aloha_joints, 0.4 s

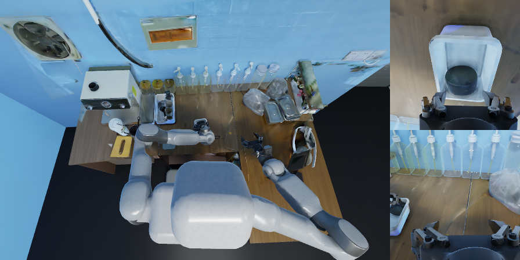R joints 35 -21 -101 128 71 -8 10, 416 -340 213, 79 21 -58, 25 -97 0, 89. L joints -8 -82 80 -80 56 18 69, 555 -40 70, 62 8 -78, -20 98 -6, 68. Camera 44 -6 1276, 35 1 -94, 1 -100 0
[-0.138, -1.432, 1.399, -1.396, 0.977, 0.306, 1.207, 0.77, 0.603, -0.368, -1.769, 2.240, 1.233, -0.147, 0.174, 1.00]

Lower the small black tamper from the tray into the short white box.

[-0.131, -1.186, 1.114, -1.523, 0.730, 0.244, 1.082, 0.82, 0.603, -0.368, -1.769, 2.240, 1.233, -0.147, 0.174, 1.00]
